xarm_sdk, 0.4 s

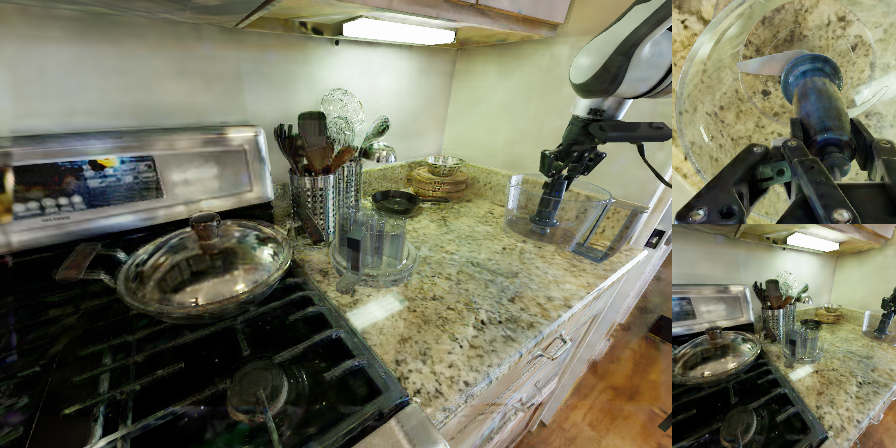R 509 -273 140, 14 -7 -99, 43 90 0, 39. Camera 199 507 365, 78 -42 -46, -47 -88 0
arm.set_servo_cartesian([508.9, -273.0, 139.6, 179.9, 9.0, 154.6])
arm.set_gripper_position(381)

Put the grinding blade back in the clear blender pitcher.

arm.set_servo_cartesian([508.6, -273.8, 122.5, 179.7, 10.0, 155.1])
arm.set_gripper_position(7)
